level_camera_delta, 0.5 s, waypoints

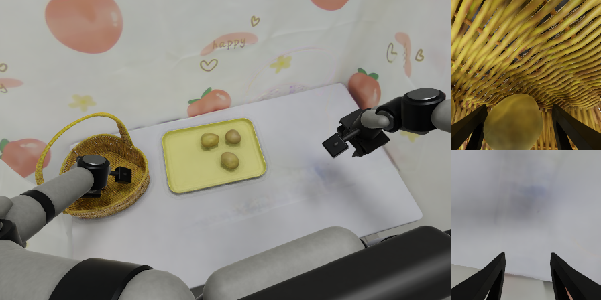R 324 664 361, 0 100 1, -49 -1 87, 43. L -401 792 303, -44 90 -2, 14 4 -99, 60. Camera 822, 0 88 47, 100 0 0

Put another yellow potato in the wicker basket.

R497500499500500500502 L502493502500499500502
